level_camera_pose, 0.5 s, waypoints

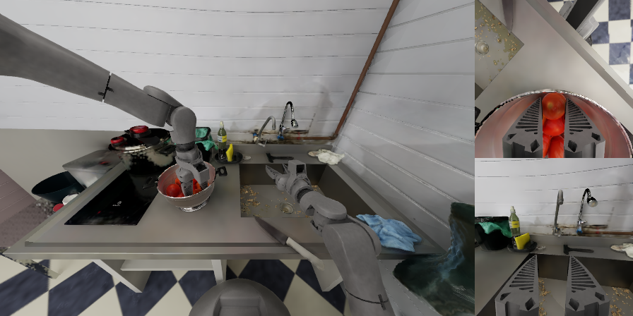R 192 394 531, -14 24 96, 99 0 14, 75. L -163 446 388, 0 100 1, -72 1 -70, 59. Base. Camera 514, 1 54 84, 100 -1 0
R548598383486524596599500514075 L459611347500600501428501430059 B500500500

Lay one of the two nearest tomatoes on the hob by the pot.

R548599383486524596599500514077 L459586347497600504428501430057
